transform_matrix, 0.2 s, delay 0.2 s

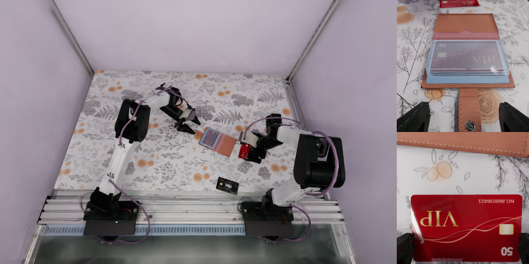R 266 -268 14, 12 34 -93, 94 -33 0, 84. L 376 -17 34, -40 -81 -44, -90 43 1, 58. Camera -110 4 850, 49 -4 -87, 0 -100 4
right matrix: 0.309 0.944 0.117 0.266 0.882 -0.331 0.335 -0.268 0.355 -0.001 -0.935 0.014; gripper: 0.084
left matrix: -0.181 -0.901 -0.395 0.376 -0.400 0.435 -0.807 -0.017 0.898 0.012 -0.439 0.034; gripper: 0.058

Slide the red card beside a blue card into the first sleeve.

right matrix: 0.300 0.945 0.132 0.261 0.858 -0.328 0.396 -0.271 0.417 -0.005 -0.909 0.044; gripper: 0.080
